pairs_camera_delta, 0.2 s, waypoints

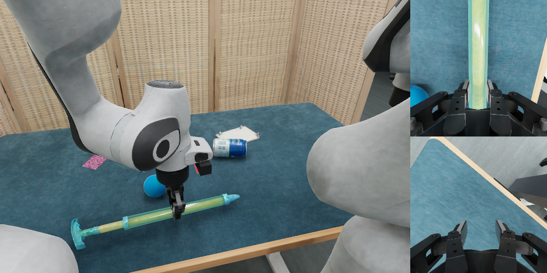R 466 23 637, 1 85 52, -60 43 -68, 42. L -74 182 634, 0 85 53, 31 50 -81, 24. Camera 543, 0 -85 -53

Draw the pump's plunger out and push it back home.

R: position x=-2 y=-1 z=+0 rotation rx=+0.5 ry=-0.3 rz=+0.5 grip=+1 | L: position x=+6 y=+10 z=+12 rotation rx=+0.6 ry=-0.5 rz=-0.8 grip=-24
